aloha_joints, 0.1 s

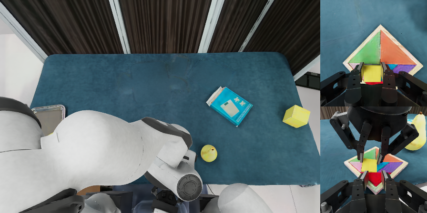R joints 124 25 -20 -160 -57 123 133, 134 -47 25, 87 -25 -42, -28 -96 1, 27. L joints -4 11 -51 -158 70 155 -149, 193 -55 34, 27 7 -96, -28 -95 -15, 31. Camera 103 -9 866, 40 2 -91, 3 -100 -1
[-0.075, 0.186, -0.893, -2.757, 1.223, 2.699, -2.602, 0.36, 2.168, 0.432, -0.348, -2.796, -1.002, 2.152, 2.318, 0.32]

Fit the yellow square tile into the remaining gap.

[-0.075, 0.186, -0.894, -2.757, 1.222, 2.700, -2.602, 0.50, 2.142, 0.485, -0.339, -2.783, -1.022, 2.267, 2.345, 0.31]
